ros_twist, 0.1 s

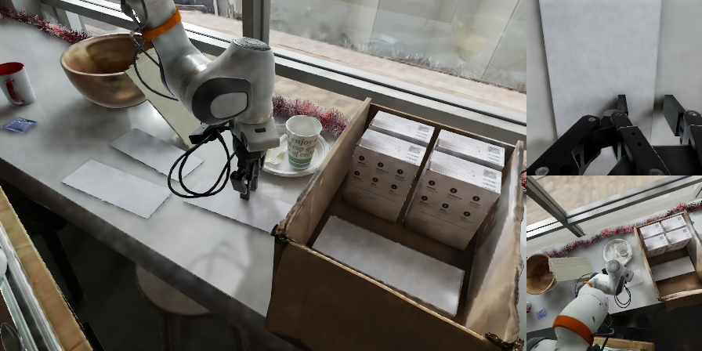R 526 -98 14, -5 -2 -100, 92 38 -6, 40. Camera 134 -542 603, 52 53 -68, 73 -69 2

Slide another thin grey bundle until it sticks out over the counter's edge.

twist: {linear: {x: -0.063, y: -0.022, z: -0.004}, angular: {x: 0.00, y: 0.00, z: 0.00}}
gripper: {position: 0.040}
